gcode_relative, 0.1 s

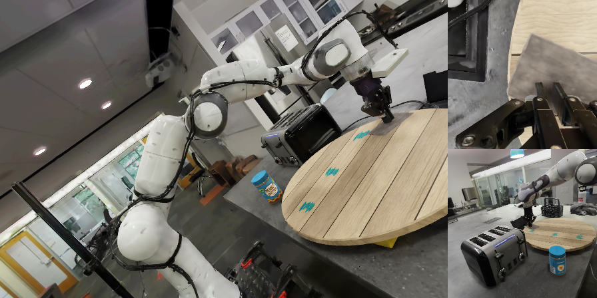R 756 -139 74, -3 0 -100, -100 -7 3, 15. Camera 112 -680 432, 27 95 -15, 72 -30 -62

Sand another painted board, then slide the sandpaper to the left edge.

G91 G1 X-0.6 Y-0.1 Z0.0 A0.0 B0.0 C0.0 S14.5
